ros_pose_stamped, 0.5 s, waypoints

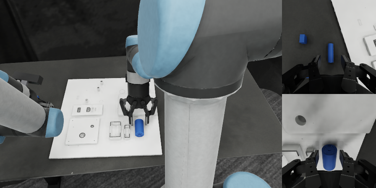R 367 -65 38, -41 5 -91, -10 -99 0, 44. L 469 286 47, 39 -15 -91, -35 -94 0, 44. Camera -130 2 726, 67 -10 -74, -15 -99 0
right_pose: {position: {x: 0.3672, y: -0.0655, z: 0.0380}, orientation: {x: -0.976, y: 0.050, z: 0.211, w: 0.013}}
right_gripper: {position: 0.0441}
left_pose: {position: {x: 0.4689, y: 0.2863, z: 0.0472}, orientation: {x: 0.961, y: -0.176, z: 0.212, w: 0.039}}
left_gripper: {position: 0.0440}

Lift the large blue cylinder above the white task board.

right_pose: {position: {x: 0.3663, y: -0.0655, z: 0.0332}, orientation: {x: -0.975, y: 0.050, z: 0.214, w: 0.012}}
right_gripper: {position: 0.0438}
left_pose: {position: {x: 0.4690, y: 0.2863, z: 0.0472}, orientation: {x: 0.961, y: -0.176, z: 0.212, w: 0.039}}
left_gripper: {position: 0.0438}
